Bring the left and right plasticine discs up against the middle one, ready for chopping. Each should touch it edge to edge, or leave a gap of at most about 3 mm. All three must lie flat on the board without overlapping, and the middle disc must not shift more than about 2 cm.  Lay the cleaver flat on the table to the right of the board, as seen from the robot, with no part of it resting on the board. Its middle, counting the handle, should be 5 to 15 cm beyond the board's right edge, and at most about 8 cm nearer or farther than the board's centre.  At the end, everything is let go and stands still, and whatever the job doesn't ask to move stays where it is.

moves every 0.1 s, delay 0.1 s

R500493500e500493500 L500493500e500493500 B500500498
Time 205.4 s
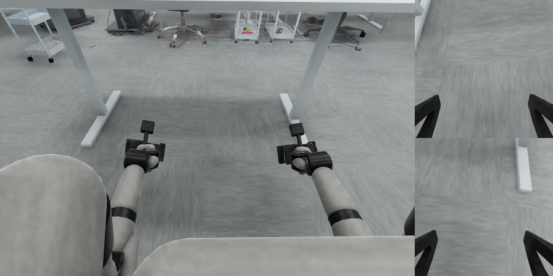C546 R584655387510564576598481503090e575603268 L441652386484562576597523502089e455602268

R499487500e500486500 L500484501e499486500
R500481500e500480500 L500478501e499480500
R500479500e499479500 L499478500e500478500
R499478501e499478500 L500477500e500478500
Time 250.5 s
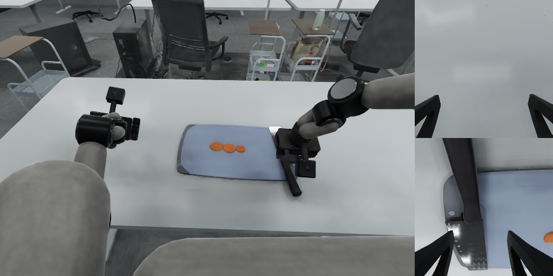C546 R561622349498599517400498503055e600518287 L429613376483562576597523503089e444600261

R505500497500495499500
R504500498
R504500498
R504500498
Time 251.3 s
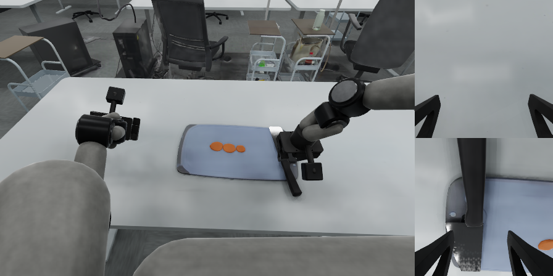C546 R562623348498599517400498495055e600518287 L429613376483562576597523503089e444600261

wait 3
R504514501500501499495
R506525503500503499495
R505526502
R498521499
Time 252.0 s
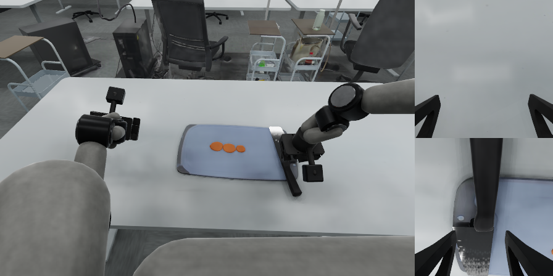C546 R565629349500599516400500498050e600521288 L429613376483562576597523503089e444600261

R497517503501501500500
R497511504
R497506501500501500460
R499501502501501500460
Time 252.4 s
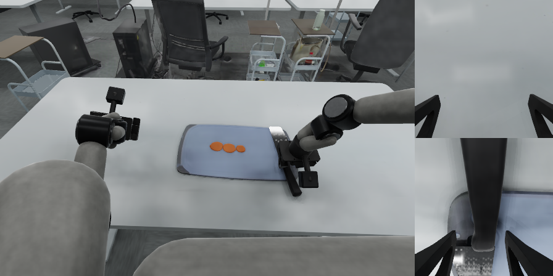C546 R564633349500599517400500498036e599524290 L429613376483562576597523503089e444600261

R499500502501501500464
R498500502501501500475
R498500501500500501475
R499500500500500501475
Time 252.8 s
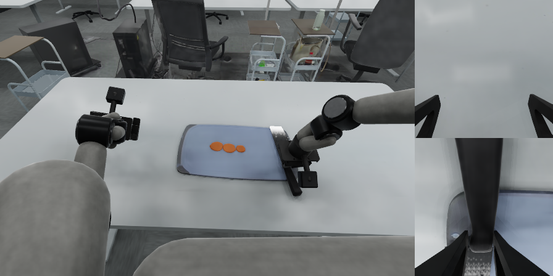C546 R564633350500598517400500499026e599524290 L429613376483562576597523503089e444600261

R499495500
R499490500
R499482500
R499475500
R499480502
R500490502
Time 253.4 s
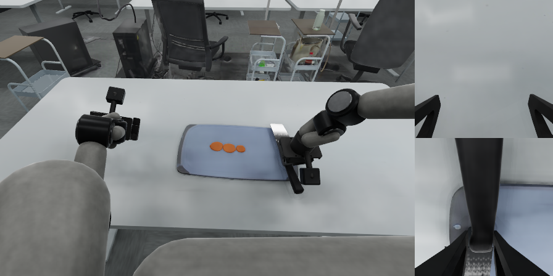C546 R564629350499599517400500499026e599522289 L429613376483562576597523503089e444600261

R498496500
R498496499
R498496499
R498496499
R499496501
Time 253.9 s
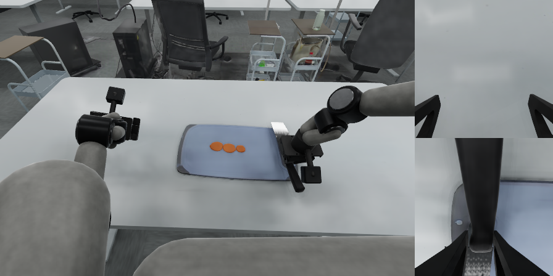C546 R564628349499599517400500499026e600521288 L429613376483562576597523503089e444600261

R500497502
R499497501
R500498501
hold
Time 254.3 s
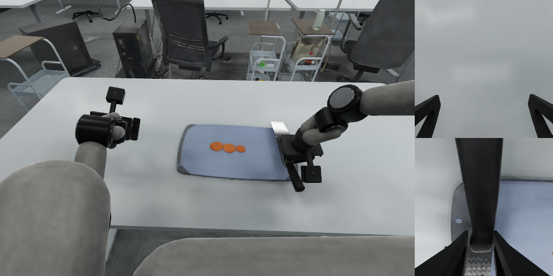C546 R564627350499599517400500499026e600520288 L429613376483562576597523503089e444600261

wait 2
R512499502
R523499505
R535498508
R540499508
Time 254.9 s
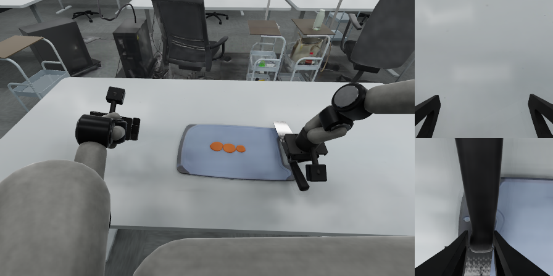C546 R569626351499599517400500498026e600520287 L429613376483562576597523503089e444600261

R534500505
R533501504
R534501504
R534501505
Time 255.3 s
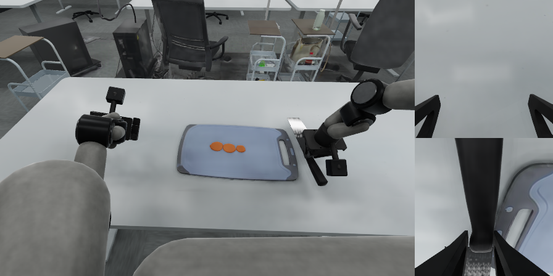C546 R582626354499598518400500498026e602520286 L429613376483562576597523503089e444600261

R530506504
R522511502
R518513500
R513512500
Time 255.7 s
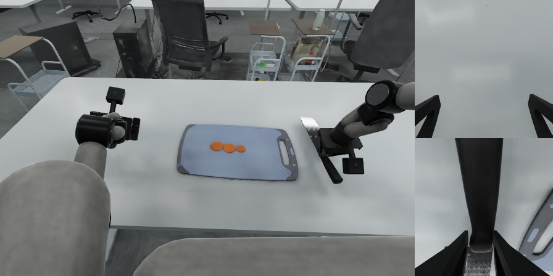C546 R594627356500598518400500499026e602522286 L429613376483562576597523503089e444600261

R509508502
R505509500
R502509500
R500509500
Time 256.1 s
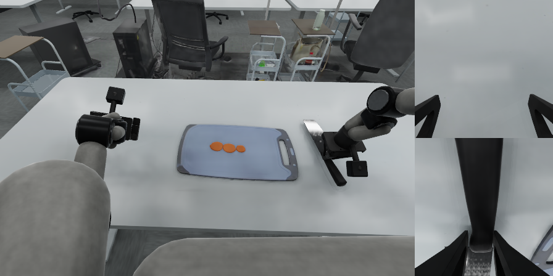C546 R598631356500598517400500499026e602525288 L429613376483562576597523503089e444600261

R501509500
R501507502
R500505503
R499505502
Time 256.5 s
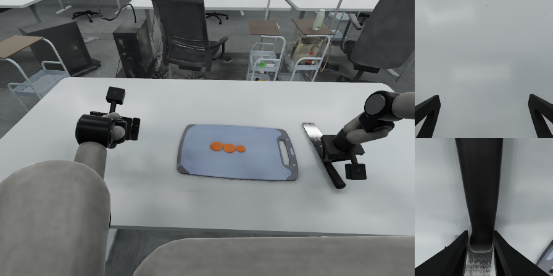C546 R598634356500599516400500499026e602527288 L429613376483562576597523503089e444600261

R500504502
R501503502
R501502501
R500501502
